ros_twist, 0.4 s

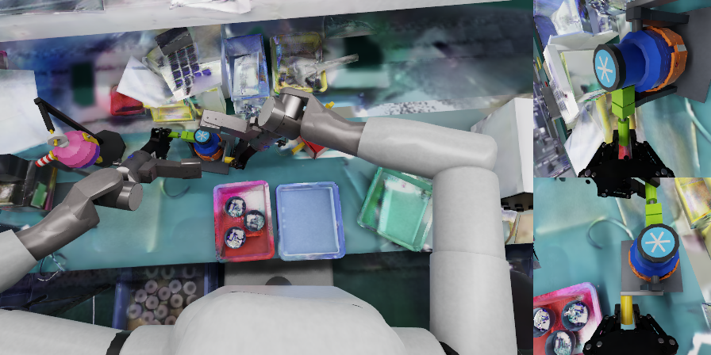R 399 125 93, -8 52 -85, 97 -14 -17, 18. L 467 308 118, 76 -11 -64, -64 10 -76, 16. Camera 138 3 855, 27 4 -96, 1 -100 -4

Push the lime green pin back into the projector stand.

right_twist: {linear: {x: 0.001, y: 0.000, z: -0.001}, angular: {x: 0.00, y: 0.00, z: 0.00}}
right_gripper: {position: 0.000}
left_twist: {linear: {x: -0.003, y: -0.017, z: 0.000}, angular: {x: 0.00, y: 0.00, z: 0.00}}
left_gripper: {position: 0.000}
